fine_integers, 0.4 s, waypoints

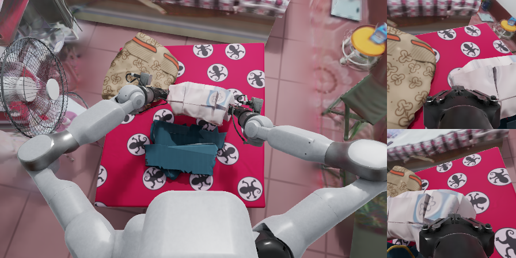R 568 -184 207, 64 24 -73, -1 -95 -32, 0. L 645 93 182, 49 -40 -77, -41 -89 19, 0. Camera 79 -30 1277, 33 1 -94, 1 -100 0
56811,-18440,20682,-26630,1688,-9665,0,64530,9282,18225,26483,-4898,8453,0

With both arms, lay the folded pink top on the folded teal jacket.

53308,-14214,19982,-26548,1796,-9232,0,60686,12141,18040,26374,-4806,8141,0
